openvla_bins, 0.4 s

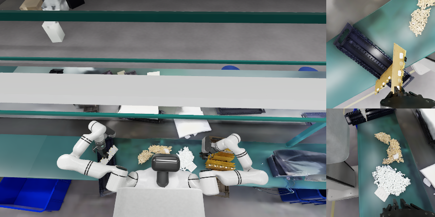R 271 328 1138, -36 48 80, 16 -82 56, 14. L -408 333 1102, -12 72 69, 83 45 -33, 6. Camera 1355, -1 -57 -82

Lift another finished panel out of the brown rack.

164 142 129 127 127 127 53 112 127 131 126 150 165 0
